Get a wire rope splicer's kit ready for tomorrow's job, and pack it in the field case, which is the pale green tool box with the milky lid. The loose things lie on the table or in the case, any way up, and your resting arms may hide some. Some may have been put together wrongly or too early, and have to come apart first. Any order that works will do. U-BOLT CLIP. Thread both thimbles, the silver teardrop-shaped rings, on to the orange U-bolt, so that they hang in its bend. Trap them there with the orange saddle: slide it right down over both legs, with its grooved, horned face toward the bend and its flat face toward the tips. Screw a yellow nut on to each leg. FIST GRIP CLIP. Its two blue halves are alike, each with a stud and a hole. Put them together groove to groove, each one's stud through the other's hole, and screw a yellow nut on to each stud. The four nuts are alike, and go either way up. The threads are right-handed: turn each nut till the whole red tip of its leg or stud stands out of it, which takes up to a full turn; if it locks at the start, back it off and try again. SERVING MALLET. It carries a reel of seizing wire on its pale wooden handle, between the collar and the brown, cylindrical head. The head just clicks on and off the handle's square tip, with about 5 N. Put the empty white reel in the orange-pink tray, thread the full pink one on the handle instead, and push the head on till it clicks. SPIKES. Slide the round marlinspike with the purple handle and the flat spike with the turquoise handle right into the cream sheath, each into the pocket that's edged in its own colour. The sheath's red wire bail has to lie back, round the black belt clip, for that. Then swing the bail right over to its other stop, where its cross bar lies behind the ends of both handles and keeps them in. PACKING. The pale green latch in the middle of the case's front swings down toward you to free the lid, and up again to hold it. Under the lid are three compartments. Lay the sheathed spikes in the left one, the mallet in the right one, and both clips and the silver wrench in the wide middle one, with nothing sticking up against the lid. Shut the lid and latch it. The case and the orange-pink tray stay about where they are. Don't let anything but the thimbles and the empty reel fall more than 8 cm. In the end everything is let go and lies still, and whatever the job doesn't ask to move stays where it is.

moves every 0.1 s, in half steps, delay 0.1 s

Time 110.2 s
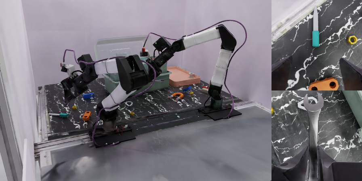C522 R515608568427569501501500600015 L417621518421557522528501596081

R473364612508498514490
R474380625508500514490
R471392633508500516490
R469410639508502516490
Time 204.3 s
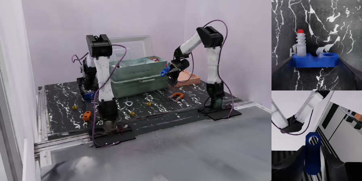C522 R541605568426527438567541438026 L427641584470578555588501547070

L604432388490510473490
L627456369484512466490
L644468369478514459490
L650468373476516454490
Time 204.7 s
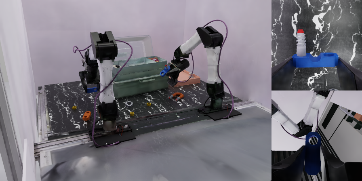C522 R541605568426527438567541438026 L439629568476581553589496545070

L653448392477516453490
L656434406480516449490
L659424420479516448490
L660412431480516445490
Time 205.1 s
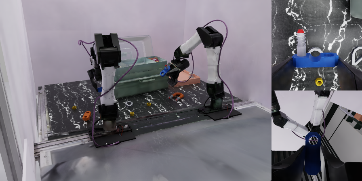C522 R541605568426527438567541438026 L459619555495588547591485539070

L662414448474516443490
L665420457468518440490
L665418474467518438490
L664416485466520436490
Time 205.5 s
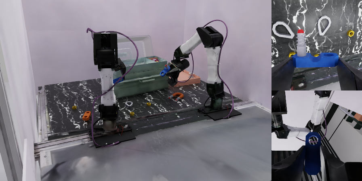C522 R541605568426527438567541438026 L480606552518590540590469531070

L666414493466520436490
L669408499468522435490
L672416499468522435490
L672424499467524434490
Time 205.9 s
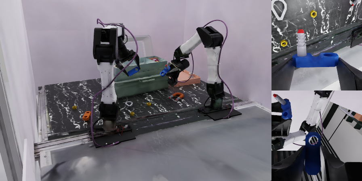C522 R541605568426527438567541438026 L503594556543587526584451525070

L671440489466524436490
L671448481466526436490
L647470478469522446490
L625484483476518454490
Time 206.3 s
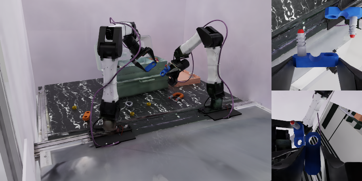C522 R541605568426527438567541438026 L526590555563577508574437524070

L582492497482510466490
L552494504489506474490
L529494503490504481490
L520492499492504484490
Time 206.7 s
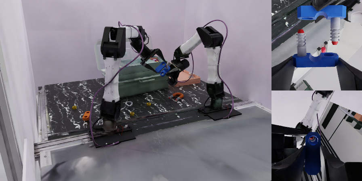C522 R541605568426527438567541438026 L535591556569573503570433524070

L517490493492506484490
L516488492492506484490
L515488490492506484490
L515488490492506486490
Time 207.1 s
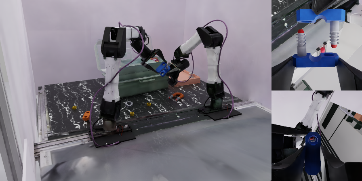C522 R541605568426527438567541438026 L535592556569572502569432525070

L513488491493506488490
L510490493494504489490
L506492494496502493490
L504494495
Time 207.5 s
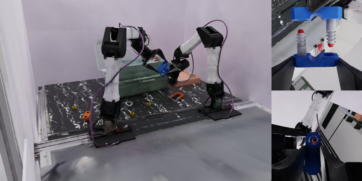C522 R541605568426527438567541438026 L537591556573569499567430525070

L501496497
hold
hold
hold
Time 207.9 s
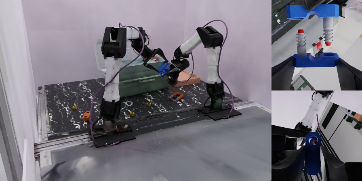C522 R541605568426527438567541438026 L537590555574568499566429526070

L496504509
L494508519501496502490
L493512524
L492514532499494503490
L498510522501498502490
L504504512
L506496506
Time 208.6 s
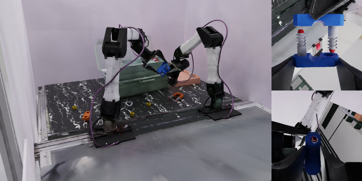C522 R541605568426527438567541438026 L537593557573568498566430528070

L506494506
L503494505
L500494504
L500494504
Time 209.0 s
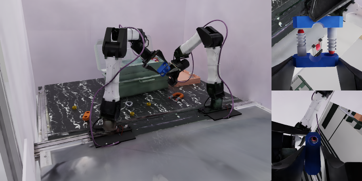C522 R541605568426527438567541438026 L537593558573568499566430528070

L502494504
L505498509
L508502514
L499504519
L491510521
L487510518
L490504515499500503490
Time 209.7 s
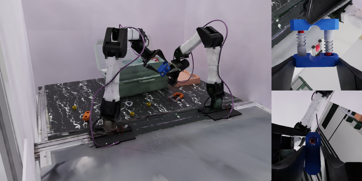C522 R541605568426527438567541438026 L537593560574568500565429527070

L503500510
L517498502501502502490
L517500493
L513502486504502500490
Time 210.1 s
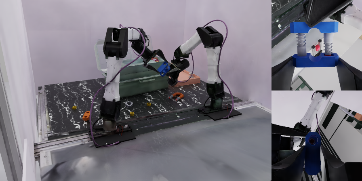C522 R541605568426527438567541438026 L538592560574568499565429527070

L503508489
L493512490
L482510496503500501490
L473512501498498501490
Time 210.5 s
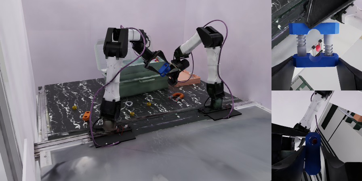C522 R541606568427528438567541439026 L539594560574568499565429527070

R498496501 L478506505
R498496501 L480502513
R498496501 L491498509
R498496501 L499496512
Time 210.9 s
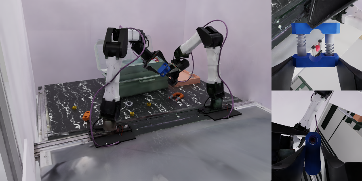C522 R541605568426527438567541438026 L537593560574567499565429527070

L511498508501502502490
L520500508
L520502499507502501490
L515504494509502500490
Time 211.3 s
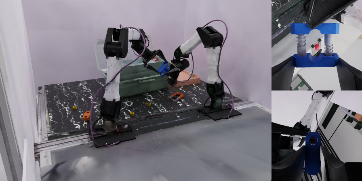C522 R541605568426527438567542438026 L538593560574568498566430528070

L504510495507500501490
L496512497507500501490
L489512508505498502490
L482512517
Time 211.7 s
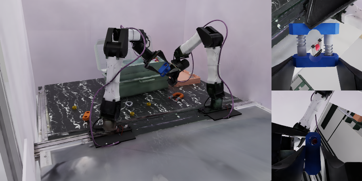C522 R541606568426528438567542439026 L539594560574567498565429527070

L489510517501498502490
L495510516
L500510516
L503510514504500503490
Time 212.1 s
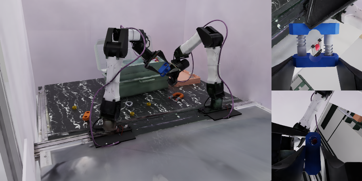C522 R541605568426528438567542439026 L539594560574567498565429528070

L503510514
L503510514
L501510515
L501510515
L501510515
L503510514
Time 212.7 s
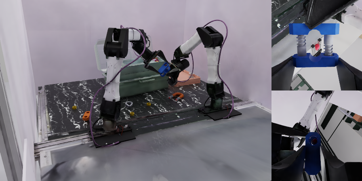C522 R541605568426528438567542439026 L539594560574568497565430528070

L503510514
L501510515
L500510513
L500510513
L502510512
L502510512
L502510512
L500510513
L490504503
L482498491
L478496489
L476496488505498502490
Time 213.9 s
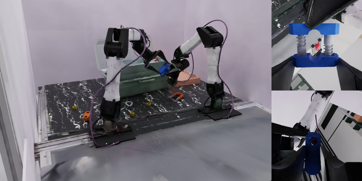C522 R541605568426528438567541438026 L539594560574567497565430528070

L474500489
L473504492502498504490
L478500501
L481496508
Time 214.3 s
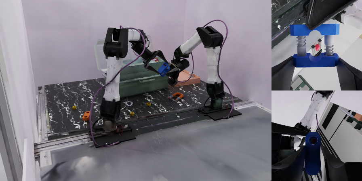C522 R541605568426526438567540438026 L538594561574567499565428526070

R503504501 L496494500
R504506503 L510494493498500505490
R504510500505500497490 L506496477
R504512500505500497490 L503496467500500504490
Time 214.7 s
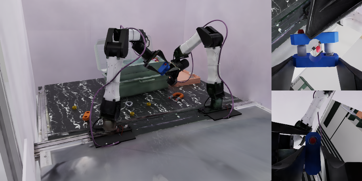C522 R540604568426525438566540437026 L539594563574568500565429525070

R504512500505500497490 L492498468
R504510500 L485500467
R504508500 L474500468494498501490
R504504500 L464502471490498503490
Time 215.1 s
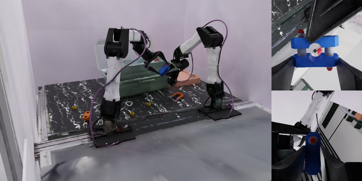C522 R540605568426527438567542438026 L539596563574568502565428524070

L467494477488498504490
L469488485490498503490
L478484484488498504490
L485482485488500504490
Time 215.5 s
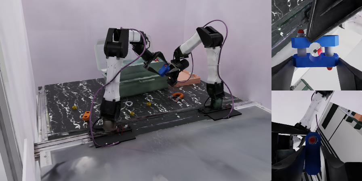C522 R540605568426527438567541438026 L539596563574568502565428524070

L496482484492500502490
L505484484
R503502496 L505486475498500501490
L504488469
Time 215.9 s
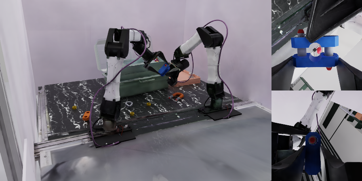C522 R541605568426526438567541437026 L539596563573568500566429525070

L492492472
L484496470
L474492477
L468488483494498501490
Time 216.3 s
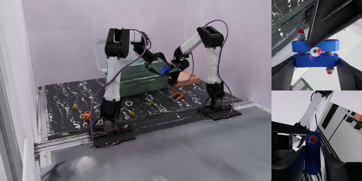C522 R541605568426527438567541438026 L540597564573568501566429525070

R496498502 L475484484492498502490
R496498502 L480484483492498502490
R497498504 L486484482492500502490
R497498504 L491484482494500501490
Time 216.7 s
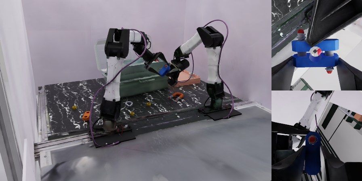C522 R541605568426527438567541438026 L540597564573568501566429525070

L491486482494500501490
L491486482
L491486482
L491486482
L491486482
L489486483
L491486482
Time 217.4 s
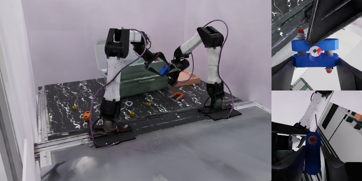C522 R541605568426527438567541438026 L540597564573568500566429525070

L492488484
L491490487
L492490489
L494490489
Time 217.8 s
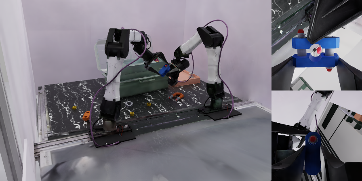C522 R541605568426527438567541438026 L539596563573569500566430526070

L494492489
L496494493
L498500496
L500502500
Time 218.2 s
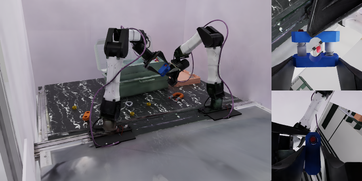C522 R541605568426527438567541438026 L538595561573569499566430527070

L501504502
L501504502
L501504502
L501504502
L501504502
L501504502
L501504502
L501504502
L501504502
L501504502
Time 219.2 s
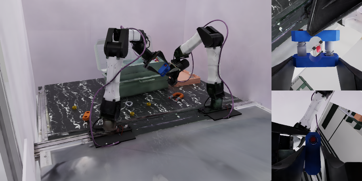C522 R541605568426527438567541438026 L538595562573568499566430526070

hold
L509508509500502500490
L516514514499504498490
L518516517
L518516517
L517514516
L515510510
L514508509
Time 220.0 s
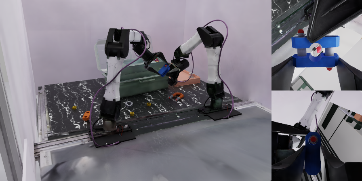C522 R541605568426527438567541438026 L539596563574568499566429526070

L514506509
L510506510
L505504509498500501490
L500500504498500501505
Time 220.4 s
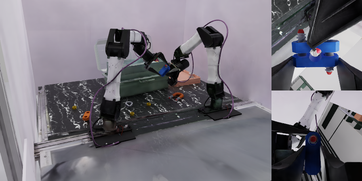C522 R541605568426527438567541438026 L540598565574568498566429526070

hold
hold
hold
hold
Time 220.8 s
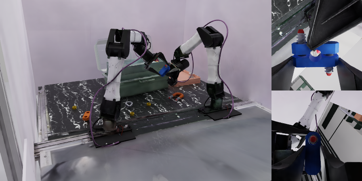C522 R541605568426527438567541438026 L540597565574568498566429526070

L502500499498500501514
L502500499500500500513
L502500499500500500511
hold
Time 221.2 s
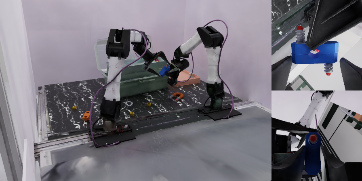C522 R541605568426527438567541438026 L540597565574568498566429526083

hold
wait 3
L472488494496500502500
L445474491493500504500
L421456483497494511500
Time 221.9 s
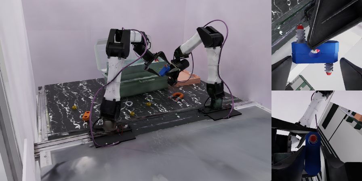C522 R541605568426527438567541438026 L538597564573568497567430527083

L403442484501490515500
L396480444495478530492
L392510408491470543492
L376534382488466554486
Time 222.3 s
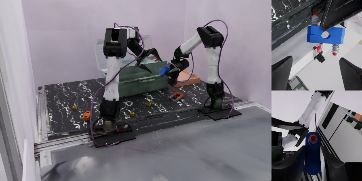C522 R541605568426527438567541438026 L525594561566575501570437534075

L365544386486464559492
L352558413487462561487
L343572427485462562492
L343580439485462562487
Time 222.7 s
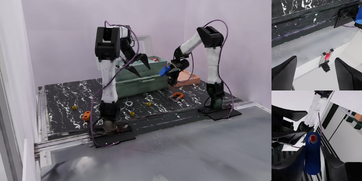C522 R541605568426527438567541438026 L506599545545589506576458549060

L343582443487464561492
L356590445490466558490
L366596444490468553495
L382602440491470550494
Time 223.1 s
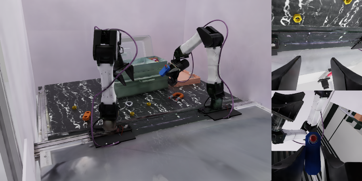C522 R541605568426527438567541438026 L486611537522598505573481565049

L391604440491470548500
L416598449494478540500
L437590459495482532500
L461568482498490522500
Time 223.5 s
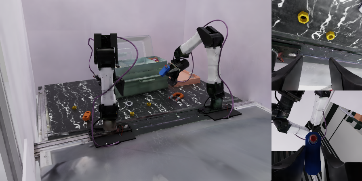C522 R541605568426527438567541438026 L475626527506600500568496573046

L475550495500492516500
L479528502502494512500
L482518500501494511500
L483514493498494508500
